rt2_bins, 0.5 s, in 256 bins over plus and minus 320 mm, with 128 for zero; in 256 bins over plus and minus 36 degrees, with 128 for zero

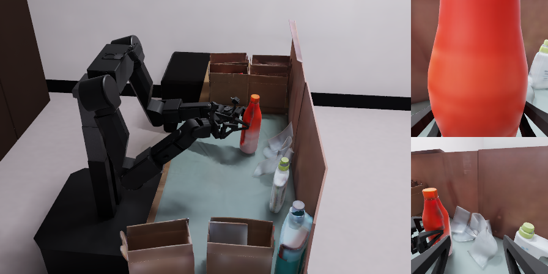R 494 -87 263, 87 49 -9, 49 -87 -1, 66. L 576 143 124, 94 -34 -8, -34 -94 0, 81. Camera 542 -1551 1193, -9 82 -56, 99 10 0

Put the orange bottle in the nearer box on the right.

0 135 146 144 133 113 159 83 125 92 128 130 132 84 152
